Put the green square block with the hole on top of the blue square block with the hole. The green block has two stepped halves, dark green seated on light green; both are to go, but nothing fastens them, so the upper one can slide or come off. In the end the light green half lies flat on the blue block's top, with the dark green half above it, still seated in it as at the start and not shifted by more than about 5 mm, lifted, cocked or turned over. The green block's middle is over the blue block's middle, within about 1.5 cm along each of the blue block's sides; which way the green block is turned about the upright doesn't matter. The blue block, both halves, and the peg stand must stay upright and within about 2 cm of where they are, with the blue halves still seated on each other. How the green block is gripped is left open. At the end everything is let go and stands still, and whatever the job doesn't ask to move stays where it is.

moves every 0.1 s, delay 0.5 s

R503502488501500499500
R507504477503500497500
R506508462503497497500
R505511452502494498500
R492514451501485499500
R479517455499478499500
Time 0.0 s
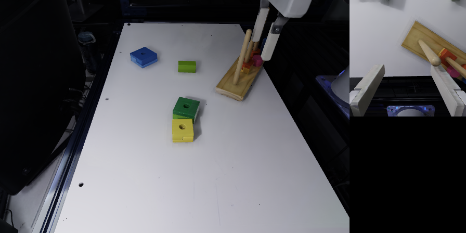C547 R554563367498600497501503600078e657437368

R461519466498469499500
R446522476498463498500
R433525487499457498500
R426527495500454498500
R423529500501451498500
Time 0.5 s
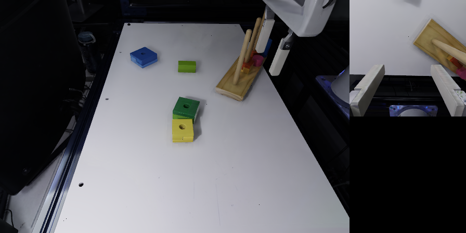C547 R554567353499600501488499599078e651436367

R423529502501450499500
R429529501501452500500
R435530501502455500500
R448531500502465500500
R459531501501474500500
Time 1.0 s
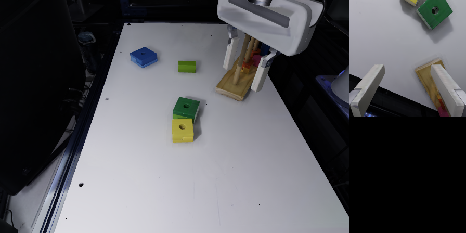C547 R537572348500600499444501583078e630436366

R472528503501484501500
R481525504501490501500
R488515504501495501500
R493506503501497501500
R494499503
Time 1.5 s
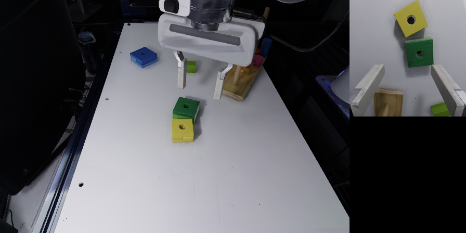C547 R515583347501600499409501541078e605442362

R495496503
R496496503
R497496503
R498497503
R499497502
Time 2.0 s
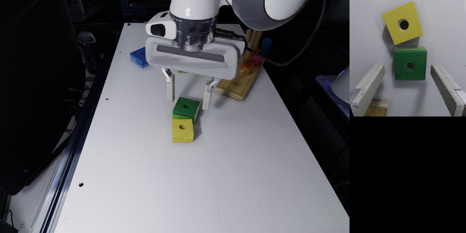C547 R510592347502600499405502532078e595448361

R500498501
R500498500
R501498499
R501498499
R501498500
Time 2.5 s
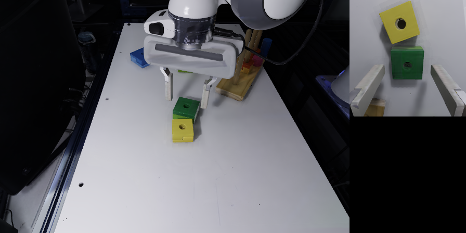C547 R509591348501600500405501531078e595448361

R501498500
hold
hold
hold
R502500501
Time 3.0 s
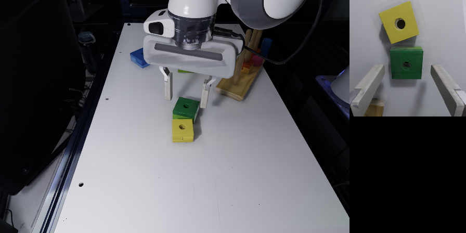C547 R509591348500600500405500530078e595448362

R502501501
R502501501
R502501501
R502501501
R502500500
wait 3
R500502500
R500505500
R500507500
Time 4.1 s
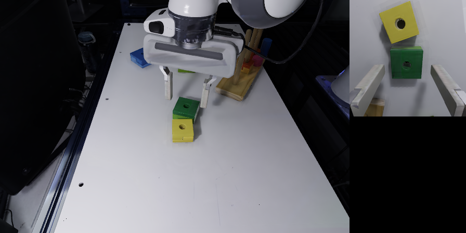C547 R509591348500600500405500530078e595447362

R499510500
R498512499
R497514499
R495517499
R494519499
R494520499
R493520499
R493520499
R493520499
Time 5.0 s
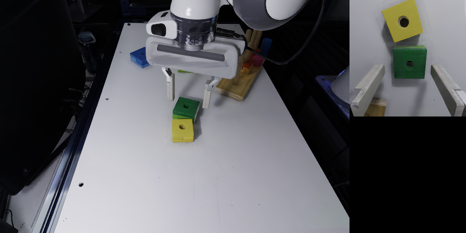C547 R510592348501600500405501530078e595448362

R492517499
R492516499
R492515499
R492513499
R491512499
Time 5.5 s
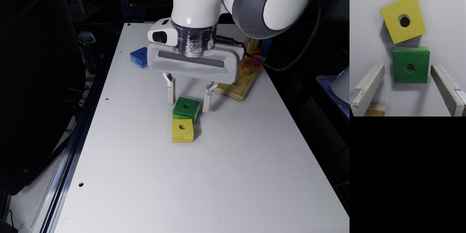C547 R511596348501600500405501530078e593449361

R491510499
R491509499
R491509499
R491509499
R492509499
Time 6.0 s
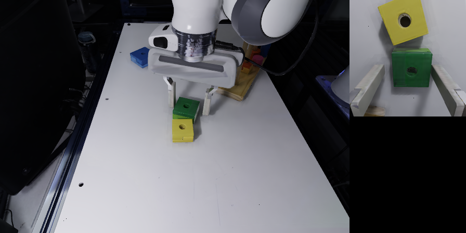C547 R511598348501600500405501530078e591450361

R493507499
R495505499
R497501500
hold
R501497500
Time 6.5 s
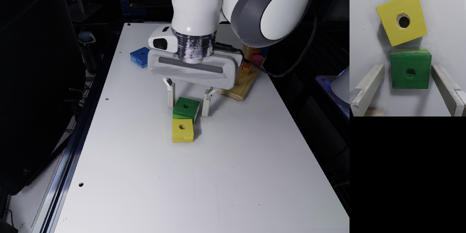C547 R510599348501600500405501530078e591451361

R502497501
R503497501
R503497501
R503497501
R503497500
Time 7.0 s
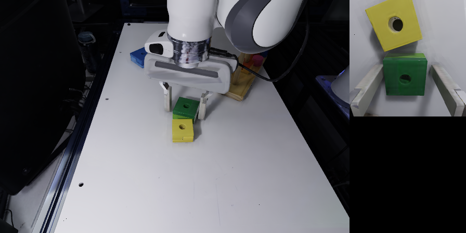C547 R508602348500600500405500530078e588453361

R503497500
R503497500
R503497500
R503498500
R504499500
R503500500
R502500500
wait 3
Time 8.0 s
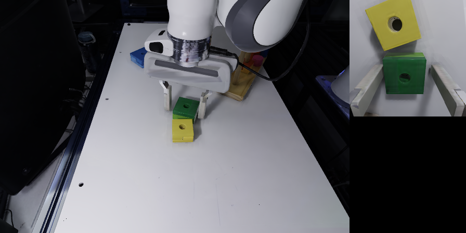C547 R508601348500600500405500530078e589452361

R500500500500500500460
R500500500500500500460
R500500500500500500460
R500500500500500500460
R500500499500500500460
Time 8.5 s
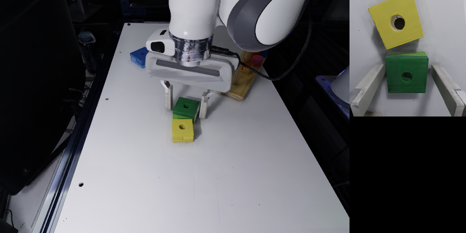C547 R509601348500600500405500530078e589452361

R500500500500500500460
R499492502
R498483505
R495474512
R492467518
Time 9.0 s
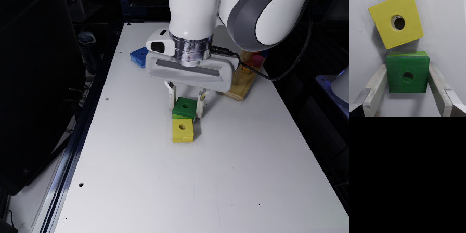C547 R509601348500600500405500530059e590452361

R486463529
R481461537
R477467542
R474473543
R474480539
R473487538
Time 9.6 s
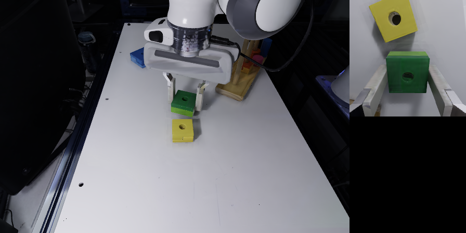C547 R508593352500600501405500532059e593449363

R472491537498498499490
R471494538498498499490
R468497539498498499490
R466500540497498499490
R465503539497498499490
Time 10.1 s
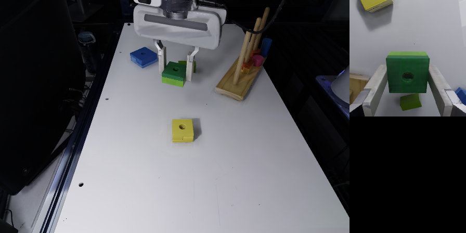C547 R501582368500600502405499532059e596447367

R464505539497498499490
R464506539497498500490
R464506538496498500490
R465510539496498500490
R465513539496499500490
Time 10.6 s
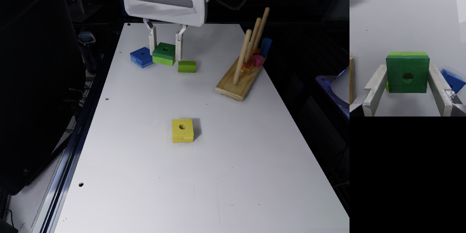C547 R493577383500600503405499532059e594448371

R465517538495499500490
R466523534495499500490
R469526528495498500490
R472527522495498500490
R475525517495498500490
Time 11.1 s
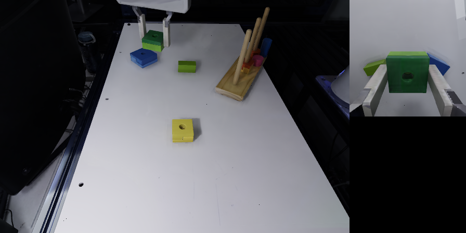C547 R485576400500600504405499531059e588453376

R478522513495498500490
R481517508495498500490
R484516505495499501490
R487516502495499501490
R488517501495499501490
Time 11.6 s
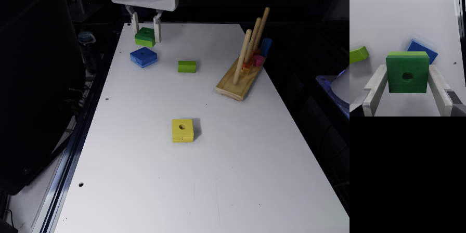C547 R478580411501600504405499532059e581460380

R489518501495498501490
R488519501495498501490
R488519502495498501490
R488517501495499502490
R488514500496499502490
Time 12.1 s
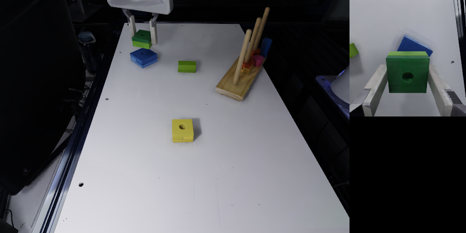C547 R475584415501600504405500532059e578464382

R488512499496499502490
R488510498496498502490
R489510498496498502490
R489511498496498502490
R490510499496499502490
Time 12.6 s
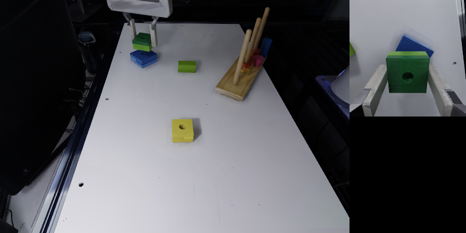C547 R475587416502600504405501531059e576466383

R492508500497499501490
R495505501
R497501500
R499498498
R501497497
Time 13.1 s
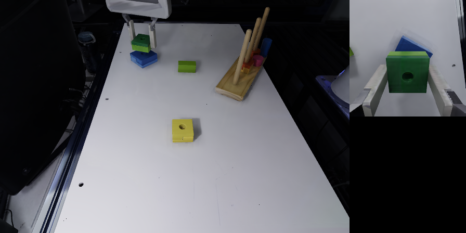C547 R474588415502600502405501530059e575467383

R502497498
R503498498
R504498499
R504498500
R504498500
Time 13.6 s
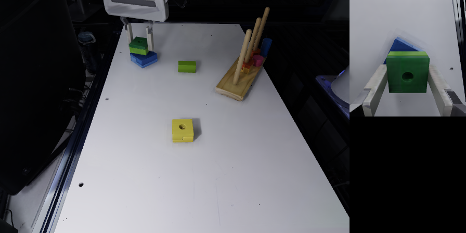C547 R472590416501600500405501530059e574470385

R504498500
R504498499
R504498499
R504498499
R504499499
R503499499
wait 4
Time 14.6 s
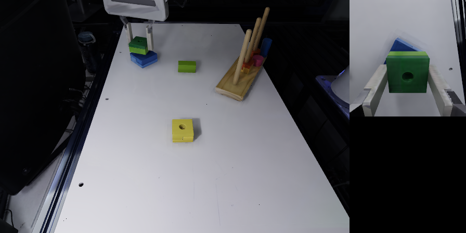C547 R472590415501600500405501530059e574469385

hold
R499504500
R499507500
R499510500
R498512501
R496510501
R495511501
R494513502
R493515502
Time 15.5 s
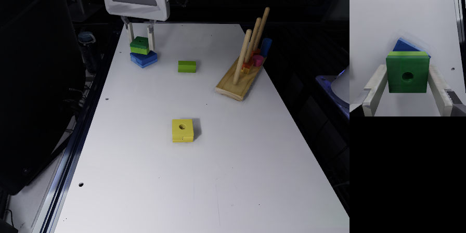C547 R473590415501600500405502530059e574469385

R493516502
R492516502
R491516502
R491513502
R491512502
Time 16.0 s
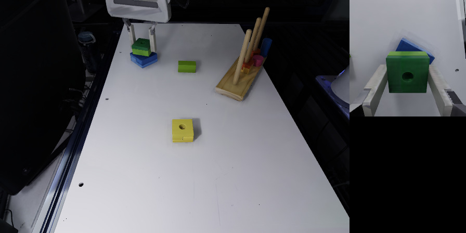C547 R474591415502600499405503530059e574469385

R491512502
R491512502
R491512502
R491512502
R493511502
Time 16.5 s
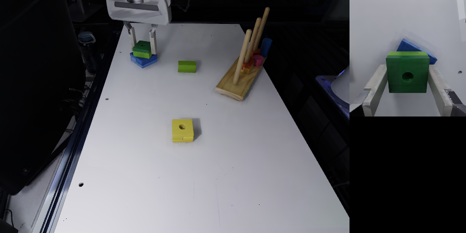C547 R474593415503600499405503530059e574470385

R500500500
R500500500
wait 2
R500500500500500500520
R500500500500500500520
R504487499500500500517
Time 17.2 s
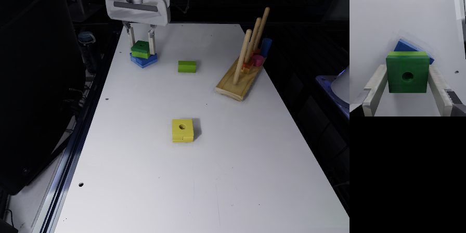C547 R473593415501600500405501530059e573470385

R506472499
R507450499
R508432499
R511439498
R512453498
R513472499
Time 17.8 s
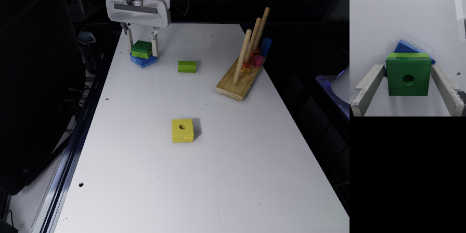C547 R473594415501600500404501530078e574469385

R514487499
R513493499
R512492499
R509490500
R507489500
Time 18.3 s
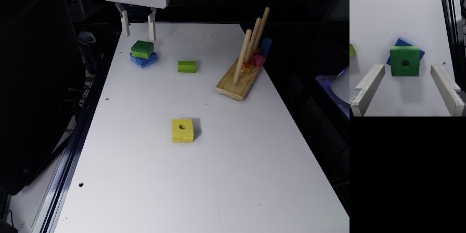C547 R472579415499600500404499530078e578464384

R505491500
R503494500
R502499501
R500502501
R499504501
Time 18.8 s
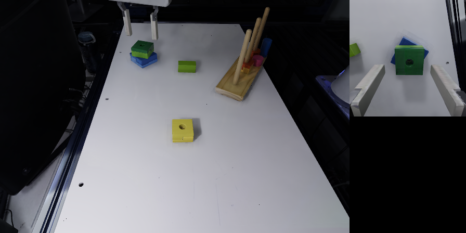C547 R474578414501600499405501530078e579463384

R498503501
R497502501
R497502502
R496502502
R496502501
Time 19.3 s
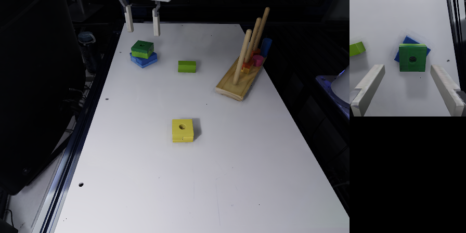C547 R476576414501600499404501529078e580461383

R496502501
R496502501
R496502501
R496501501
R496501501
R497500501
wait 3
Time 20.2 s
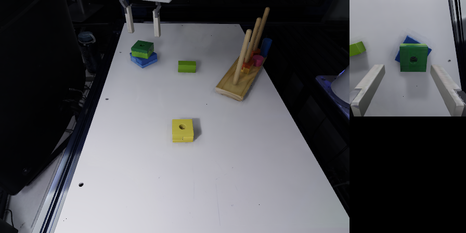C547 R476577414501600500405501530078e580461383

hold
hold
hold
hold
hold
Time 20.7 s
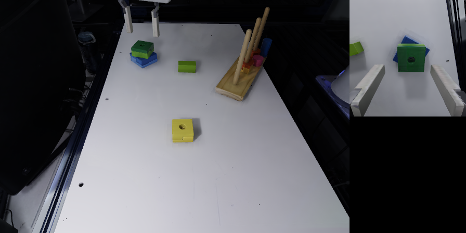C547 R475577414501600500405501530078e580462383

hold
hold
hold
hold
hold
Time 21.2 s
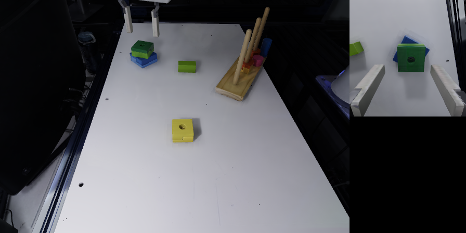C547 R475577414501600500405501530078e580462383

hold
hold
hold
hold
hold
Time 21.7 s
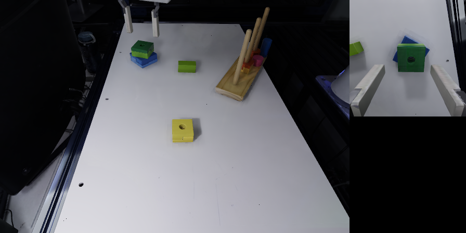C547 R475577414501600500405501530078e580462383

done
